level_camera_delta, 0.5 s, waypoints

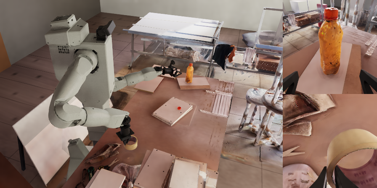R -106 1206 1185, -1 100 -1, 85 1 53, 11. L 349 1146 2057, 92 21 33, 34 0 -94, 89. Camera 1307, 0 56 83, 100 0 0

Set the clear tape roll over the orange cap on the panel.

R636474658501499498489 L500500500500500500501
